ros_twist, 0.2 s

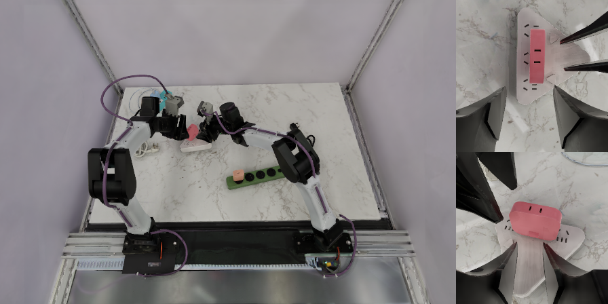R 426 148 86, 27 90 -34, 95 -31 -7, 31. L 418 221 100, 51 -47 -71, -49 -85 21, 55. Camera -172 1 949, 50 3 -86, 0 -100 -3

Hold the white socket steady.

right_twist: {linear: {x: 0.000, y: 0.000, z: 0.000}, angular: {x: 0.00, y: 0.00, z: 0.00}}
right_gripper: {position: 0.030}
left_twist: {linear: {x: 0.004, y: 0.001, z: 0.005}, angular: {x: -0.01, y: -0.04, z: 0.02}}
left_gripper: {position: 0.055}
